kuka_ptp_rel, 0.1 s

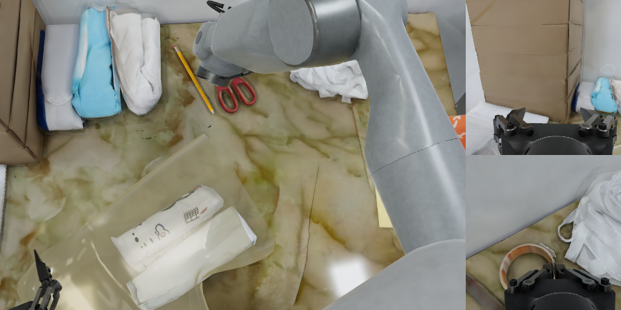R joints 35 77 -140 66 -148 18 32, 613 -393 23, 28 -48 -83, -86 -51 1, 6. L joints 97 -74 -34 -130 -10 18 1, 420 214 206, 96 -14 -25, -15 -99 -2, 89. Camera 119 -5 1056, 30 -18 -94, -52 -85 0

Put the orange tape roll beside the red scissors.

R: PTP_REL {A1 0.07, A2 0.02, A3 0.03, A4 0.09, A5 0.06, A6 0.09, A7 0.05}
R: GRIP(29.6)
